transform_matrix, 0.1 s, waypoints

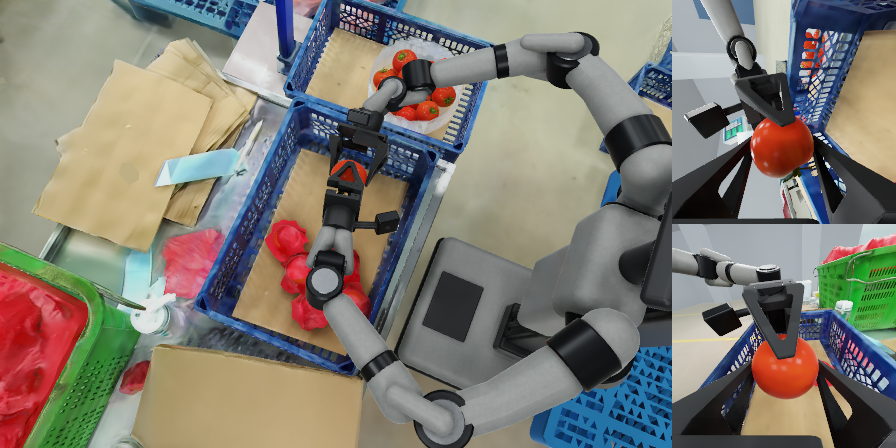R 486 -11 444, -8 99 -8, 99 7 -10, 71. L 486 -3 449, 20 -91 -36, -7 36 -93, 68. Camera 366 327 1448, 10 -23 -97, -92 -40 0
right matrix: 0.097 0.992 -0.083 0.486 0.093 0.074 0.993 -0.011 0.991 -0.104 -0.085 0.444; gripper: 0.071
left matrix: -0.976 -0.073 0.204 0.486 -0.217 0.357 -0.909 -0.003 -0.007 -0.931 -0.364 0.449; gripper: 0.068

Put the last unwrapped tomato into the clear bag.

right matrix: 0.093 0.992 -0.089 0.486 0.090 0.081 0.993 -0.010 0.992 -0.101 -0.081 0.445; gripper: 0.069
left matrix: -0.976 -0.070 0.207 0.486 -0.218 0.357 -0.908 -0.003 -0.010 -0.932 -0.364 0.449; gripper: 0.084
